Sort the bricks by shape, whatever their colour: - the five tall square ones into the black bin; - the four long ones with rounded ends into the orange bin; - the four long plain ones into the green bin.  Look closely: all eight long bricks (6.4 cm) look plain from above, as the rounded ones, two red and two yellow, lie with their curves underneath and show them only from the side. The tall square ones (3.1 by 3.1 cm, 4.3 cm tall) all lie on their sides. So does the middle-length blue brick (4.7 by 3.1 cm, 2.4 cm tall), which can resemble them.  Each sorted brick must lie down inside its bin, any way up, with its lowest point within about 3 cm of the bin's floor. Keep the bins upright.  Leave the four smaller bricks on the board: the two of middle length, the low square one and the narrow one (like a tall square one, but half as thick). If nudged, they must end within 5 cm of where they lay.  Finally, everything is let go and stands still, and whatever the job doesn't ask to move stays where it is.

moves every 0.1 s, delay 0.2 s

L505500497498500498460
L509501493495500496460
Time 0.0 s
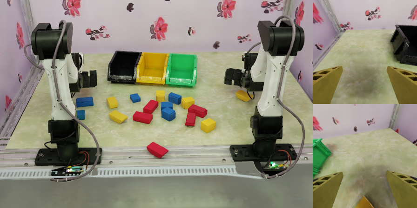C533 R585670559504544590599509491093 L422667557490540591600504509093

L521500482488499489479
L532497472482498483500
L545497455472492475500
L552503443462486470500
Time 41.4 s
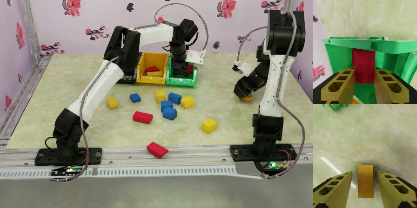C533 R582679544467587537574500567052 L527670579517586549490551414031

R500509502 L495511501
R501505501 L496508500
R501502502500502500467 L497508498499500502514
R501501501500501500467 L498508497499500502512
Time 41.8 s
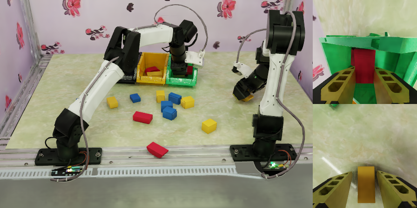C533 R582682544466587537575501566045 L525672580515586549490551414032

R501501500500501499483 L497498494498500502508
R501502499500500499490 L496488492498500502500
R501491500500500499490 L498459485499500500500
R501480501500500499491 L500430478501500498500
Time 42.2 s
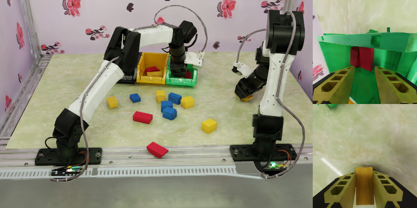C533 R582682545467587538575500566030 L525673580515586549489550414042

R501466497498500499490 L501424471501500496500
R501451494497500499490 L499429463501500495500
R495438497499499498490 L499441443498502493510
R490436498499498497490 L499452429495503491510
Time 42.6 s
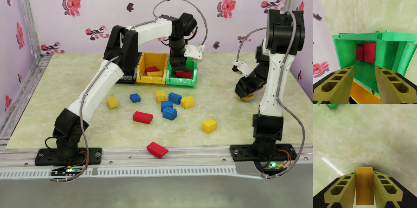C533 R582677545467588536575501566030 L524660577515586549490551415042

R476445505500494496490 L493468414490504493506
R466455511500492495490 L490477407487504495500
R451464520503488495490 L485486400484504497500
R443469528505487494490 L480491396482504500500
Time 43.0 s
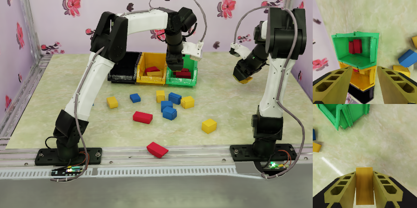C533 R573659550468587537569494572030 L519654550515590540484542411052

R434478536508487494490 L477493395480505502500
R430483540510488494490 L474493395480505503500
R429487540510490495490 L473492396480506504500
R429486543512491495490 L471493396480507506500
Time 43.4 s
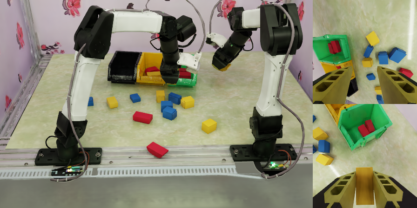C533 R552655557466587535555488583030 L515654525514595527477530407052

R430487541511492495490 L471493398481510507500
R430489537510493495490 L469494399482512508500
R431492534508493495490 L470499404486515508500
R433496530506494495490 L471502408489517508500
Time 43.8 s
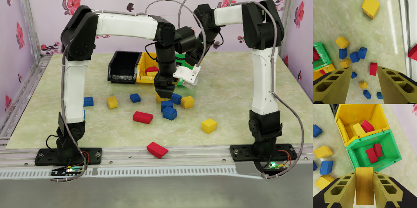C533 R523655569465586537540478589030 L510654493510599512460515409052

R438500527504494496490 L479511417492519505500
R442503523503495498490 L486517426493519502500
R455506518503496499490 L488525445494514503500
R466507515503497500490 L490529460495509503500
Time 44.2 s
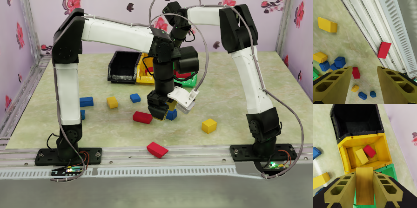C533 R501656577463584539532472591030 L506659470505600506441508420052

R482506509 L491521476495503503500
R491504508 L491517485495500504500
R498500505 L492509489495499504500
R499495506 L491504489495499503500
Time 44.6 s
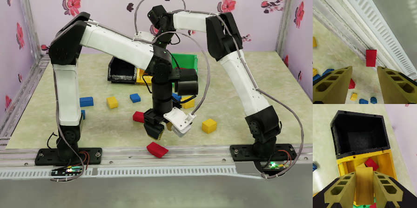C533 R492660580461584538529472591030 L505667463504600505434506425052

R499493506 L490501489495499503500
R499493505 L489500489495499503500
R499494505 L488500489495499504500
R499494505 L488500489495499504500
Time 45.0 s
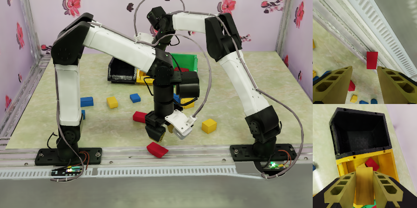C533 R492661580461584538529472591030 L506668463504600505434506425052

R499495504 L488500491496499503500
R500498502 L489499493497499503500
L491498496499499503500
R501502499 L495496498
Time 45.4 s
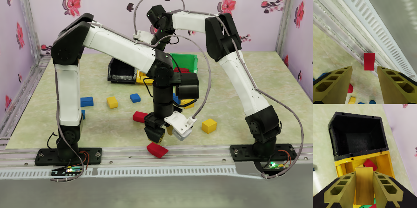C533 R491659582461583541530470590030 L504669461501600501434502425052

R501502499 L497496500
L500496501
L501496501
L502497501
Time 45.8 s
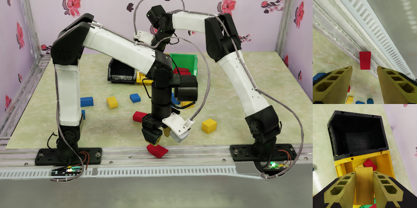C533 R491660581462583540530470591030 L503669460499600501435500424052

L502498501
L502498501
L502498501
L502498501
L502499501
L502499501
L502499501
L502499501
L502499501
L502499501
L502499501
R500502503502502501490 L502502503500500498500
R500504506503503501490 L502505506
R500515513504506501490 L501518507499499497500
R499525519506509502490 L501531506499500497500
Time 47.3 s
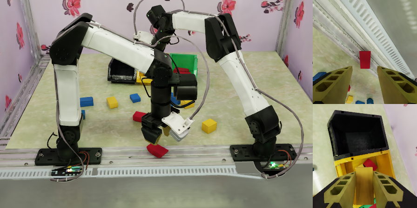C533 R491660582462583541531470590030 L503668460500600501435501424052

R500535519504507502490 L497540505
R501542516502504501490 L497541502
R503534512501502500490 L498534501499501500500
R505522510502502499490 L497527501499501502500
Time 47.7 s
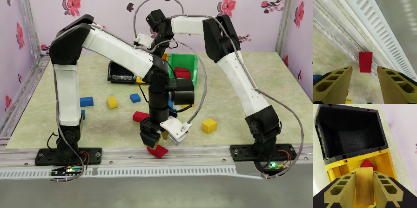C533 R491667585464582544536468588030 L501676461502600501436502423052

R503510508503502500490 L498521501
R503506507503502500490 L496518500499501503500
R503506505 L494517500499501503500
R503507504 L494517500499501504500
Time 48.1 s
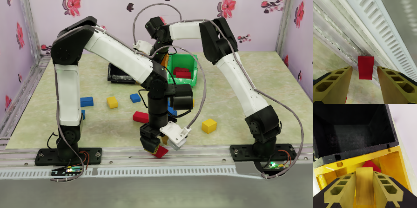C533 R491671586465582545536468588030 L502678461503600501436503423052

R503507504 L493517500499501504500
R504507504 L494516500499501504500
R503507503501501500514 L494513500499501503500
R502505503501500500512 L497507501
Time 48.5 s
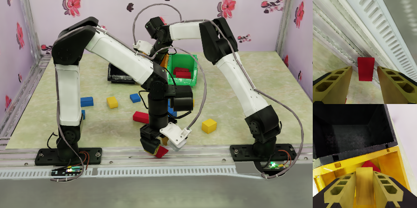C533 R491672586465582546536467587032 L501681461501600501436501423052

R501488503501500501509 L500503500499501500468
R501474502 L501501500499501500468
R502454497501500502500 L500501499499501500483
R504435492 L499501498499501500489
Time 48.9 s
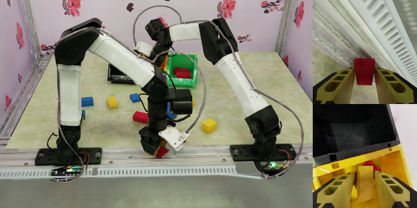C533 R491672586465582546536466587042 L501682462500600501435501424031

R503433483499501501500 L500490499499500500489
R501429477497502502500 L501479499499500499489
R505428477499503503506 L496462499499501501490
R510430477500504504506 L491446499499502502490
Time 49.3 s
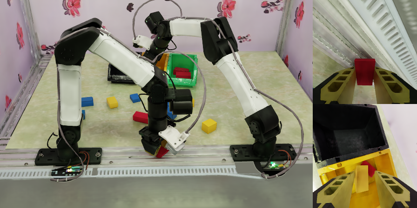C533 R491661586466582546539468586043 L500682462500600500435500424031

R525439477501507506500 L490433505
R537446479502510508500 L486430511498501500490
R555461471499514508500 L487438525498497499490
R563468472498517508500 L489446535499494497490
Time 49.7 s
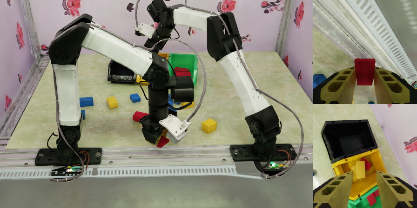C533 R496652580466582546544471585047 L502667464502600500434502425031

R571474471496521508500 L492459549499491496490
R570477470495522508500 L497468558500490494490
R570482464493524507500 L502475571502490490490
R571486460491525506500 L507480579505491488490
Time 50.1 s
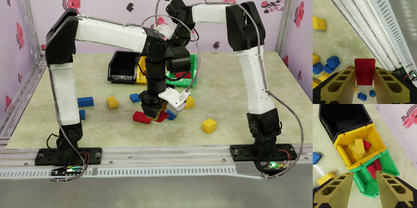C533 R519651570473585545561479576047 L501656480507600500445504417031

R571487458491527506500 L507486584506494488490
R571489456491528506500 L508488586507496488490
R571491454490529505500 L507487587508498489490
R570492454490530505500 L506486586509500490490
